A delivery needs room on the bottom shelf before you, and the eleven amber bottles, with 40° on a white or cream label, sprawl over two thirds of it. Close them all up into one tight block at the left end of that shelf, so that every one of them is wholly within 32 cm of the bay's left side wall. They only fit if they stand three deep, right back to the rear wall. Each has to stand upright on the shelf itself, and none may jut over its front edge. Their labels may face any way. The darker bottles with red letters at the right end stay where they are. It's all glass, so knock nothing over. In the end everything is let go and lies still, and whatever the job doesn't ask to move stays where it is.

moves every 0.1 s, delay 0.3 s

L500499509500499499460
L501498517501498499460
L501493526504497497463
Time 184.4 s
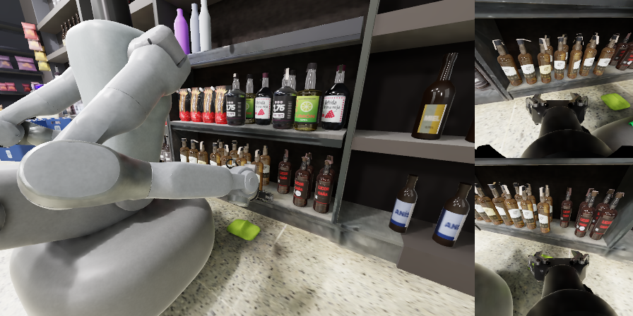C517 R520597422527559576595497468098e432525310 L407593499556557560573501431097e304520394

L501491530505496495482e498510517
L500488530507496494492e496508518
L501486528508497494500
L501486526508496493500
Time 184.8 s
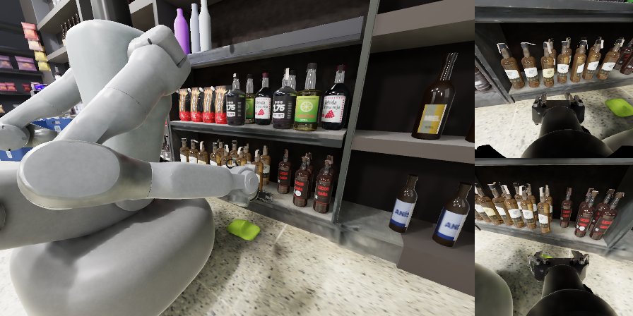C517 R520597422527559576595497468098e432525310 L407590509556551565576500435051e306523397

L500483529510496492500
L499484527510496492500e502509513
L499484527510496493500e501509516
L501484525510497493500
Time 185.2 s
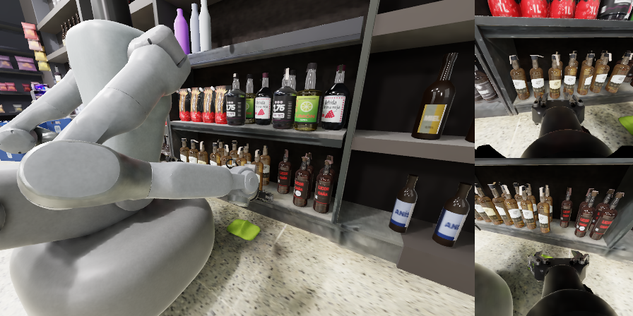C517 R520597422527559576595497468098e432525310 L408583520558535574579500438049e306527402

L502484525510497493500
L501486527510497494500
L501486528510497494500e509514519
L501488529508496494500e508514522
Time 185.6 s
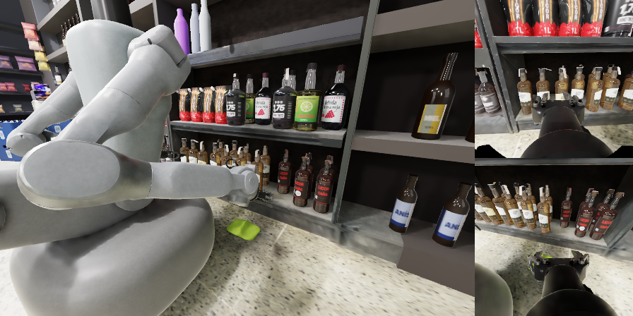C517 R520597422527559576595497468098e432525310 L408575531557517581582500443049e309532407

L502492527506496496500
L502495517504498498500
L501498515502499499500
L502500516501498499500
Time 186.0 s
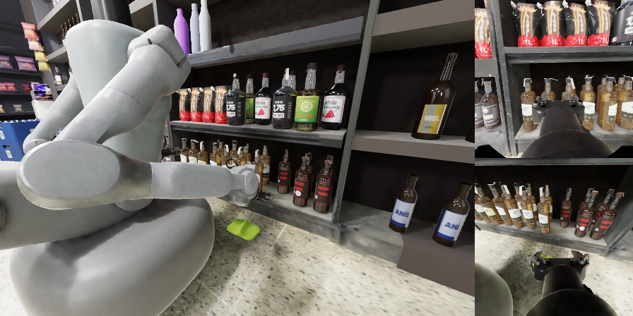C517 R520597422527559576595497468098e432525310 L409569543553502585585500447049e313537413

L502498517
L501499514501498499500e500503514
L500499508e497501512
L502501505
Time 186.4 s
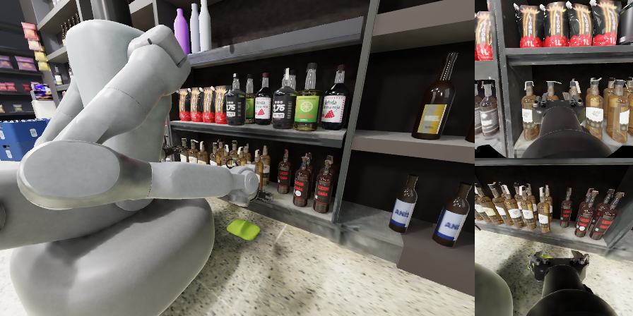C517 R520597422527559576595497468098e432525310 L410568549551499586586500449049e316540417

L502501506
L502500508
L502501507
L502501507500499501500
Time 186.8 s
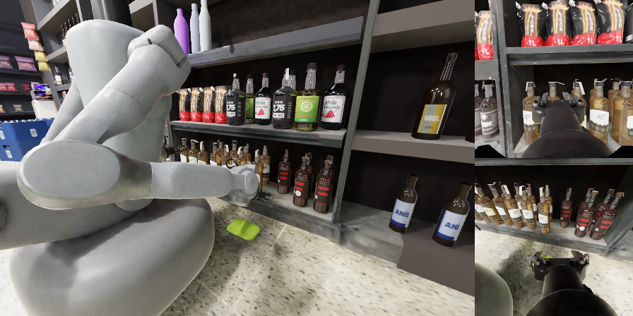C517 R520597422527559576595497468098e432525310 L409567553550498587587500450049e316541421

L502500506
L501499503
hold
hold
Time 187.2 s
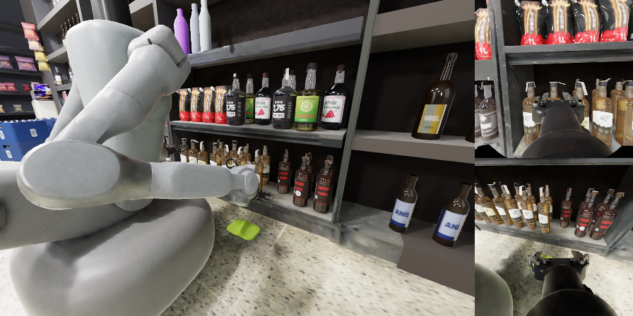C517 R520597422527559576595497468098e432525310 L410567555549498587587501451049e317542423

hold
L502501506
L504501512
L508501519500499499500
L511503523
L513503523
